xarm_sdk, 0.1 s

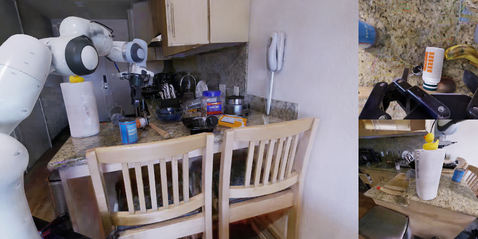R 680 89 133, -19 12 -97, 67 74 -4, 88. Camera -165 -552 330, 88 39 -27, 39 -92 -6
arm.set_servo_cartesian([679.7, 89.3, 132.6, -177.8, -12.7, 137.1])
arm.set_gripper_position(850)

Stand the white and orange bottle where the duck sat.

arm.set_servo_cartesian([695.3, 81.6, 114.8, -180.0, -14.6, 133.6])
arm.set_gripper_position(846)
